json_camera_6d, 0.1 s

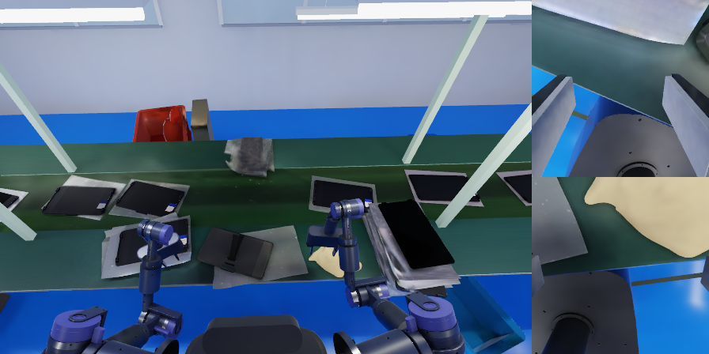R 248 330 1204, 0 68 73, 100 7 -6, 90. L -412 366 1194, 2 61 79, 87 -40 28, 49. Camera 1255, 0 -68 -73
{"right": {"position": [0.248, 0.330, 1.204], "rotation": [0.094, -0.729, 0.678, 0.996, 0.069, -0.063], "gripper": 0.090}, "left": {"position": [-0.412, 0.366, 1.194], "rotation": [-0.493, -0.681, 0.542, 0.870, -0.403, 0.285], "gripper": 0.049}}

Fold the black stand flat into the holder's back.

{"right": {"position": [0.179, 0.319, 1.198], "rotation": [0.113, -0.750, 0.652, 0.994, 0.092, -0.066], "gripper": 0.090}, "left": {"position": [-0.371, 0.355, 1.195], "rotation": [-0.624, -0.629, 0.463, 0.781, -0.525, 0.339], "gripper": 0.049}}
